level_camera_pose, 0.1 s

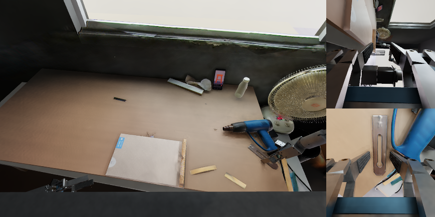R 549 809 330, -12 98 14, 80 1 60, 54. L -322 696 186, 94 0 34, -1 -100 2, 47. Base. Camera 1020, -1 77 64, 100 1 0
R637702332488598514580501560054 L419674297594500534499400502047 B500500500

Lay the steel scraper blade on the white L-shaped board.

R637702332488598514580501561051 L420674297594500534499400502048
